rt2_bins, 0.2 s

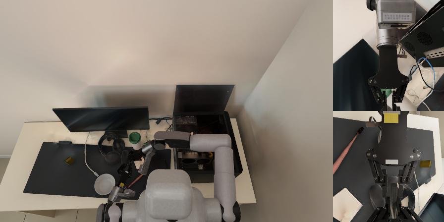R 318 228 151, -12 72 -69, 21 69 69, 11. L 290 231 155, 94 -33 3, -23 -69 -68, 18. Camera -82 39 1333, 53 -3 -85, -3 -100 2

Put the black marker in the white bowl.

0 128 128 128 128 128 128 255 128 128 128 128 126 128 255
